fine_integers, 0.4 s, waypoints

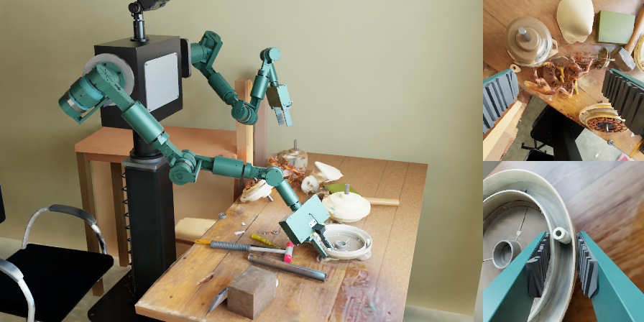R 688 -186 46, 60 0 -80, -42 -85 -32, 25. L 363 474 259, 30 0 -95, 61 -77 19, 80. Camera 943 -1675 890, -32 88 -34, 94 34 0
68792,-18597,4589,-27085,7802,-9075,2459,36266,47447,25926,28239,10299,4414,8000

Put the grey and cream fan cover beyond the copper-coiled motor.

68708,-18601,5064,-27025,7822,-8999,0,36258,47465,25926,28236,10313,4421,8000
